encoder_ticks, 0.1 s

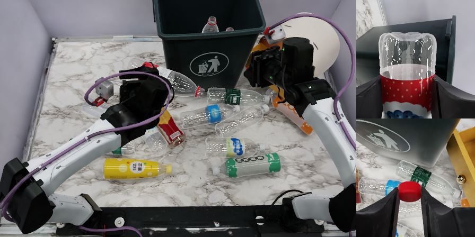R joints 13 75 71 -24 -9 0, 378 -186 273, 80 36 -48, 37 -93 -9, 29. L joints -46 76 64 -18 -58 -105, 356 121 292, 93 26 -27, 31 -13 94, 53. Camera -168 36 974, 48 0 -87, -1 -100 0
2201,2899,2855,1771,1946,2047,29,1522,2916,2773,1840,1391,851,53

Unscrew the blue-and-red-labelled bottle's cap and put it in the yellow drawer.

2144,3008,3000,1597,2123,2284,14,1522,2916,2773,1840,1392,851,38
